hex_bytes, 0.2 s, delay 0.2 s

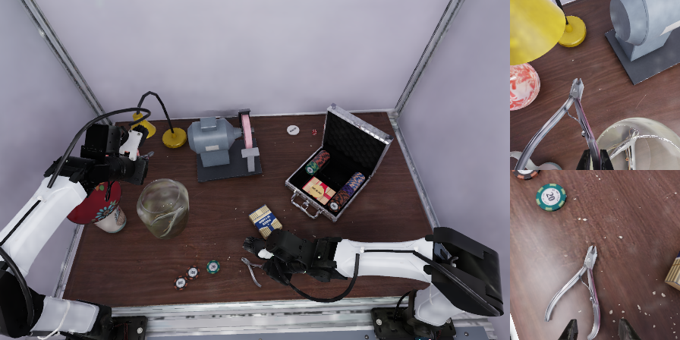R 18 826 245, -51 83 22, 39 0 92, 35. L -323 668 465, 14 79 59, 95 6 -30, 9. Camera 882, -2 83 56, 100 2 0

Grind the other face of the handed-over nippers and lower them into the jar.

7B480183F7FC7E67FB9F981C79182E8077F37DFFFF
